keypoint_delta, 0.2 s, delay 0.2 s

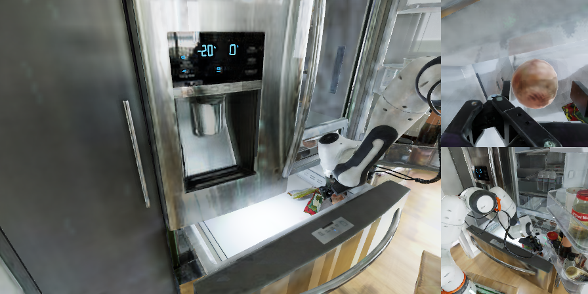R 522 634 783, 36 92 15, -91 39 -16, 69. Camera 747, -1 43 90, 100 2 0

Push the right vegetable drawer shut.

R487409477472522496470496520
